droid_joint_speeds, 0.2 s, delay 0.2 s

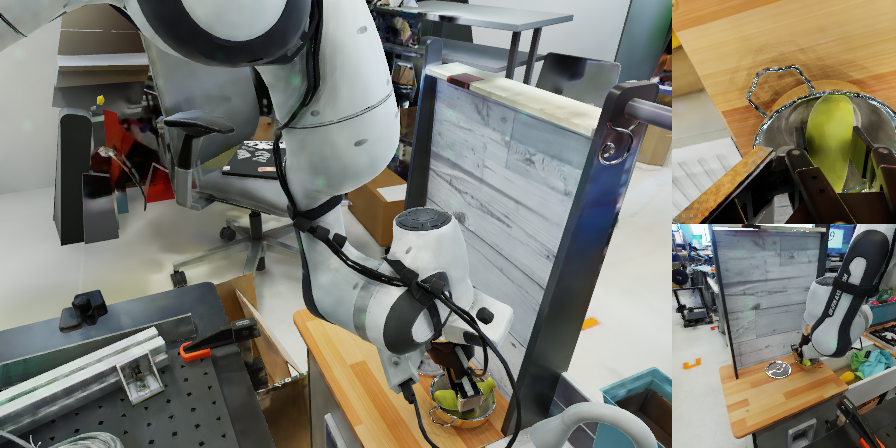R joints 8 63 -6 -102 -17 181 35, 642 35 20, 26 -6 -96, 22 98 0, 33. Camera 263 -387 639, 32 80 -50, 93 -37 0

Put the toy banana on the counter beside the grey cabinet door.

[0.03, 0.00, -0.02, 0.00, 0.02, 0.00, -0.01, 1.00]
